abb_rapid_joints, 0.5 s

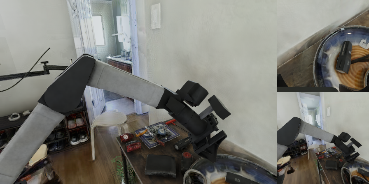R joints -7 134 106 -18 20 22, 577 -113 79, 60 -42 -68, -59 -80 -3, 59. Camera 218 -370 438, 40 86 -33, 90 -44 -6
MoveAbsJ [-6.8,134.3,106.0,-17.6,20.4,21.9], vmax, fine, tool0;
g_MoveTo 59.4;

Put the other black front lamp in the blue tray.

MoveAbsJ [-3.1,128.3,101.4,-18.7,3.7,5.4], vmax, fine, tool0;
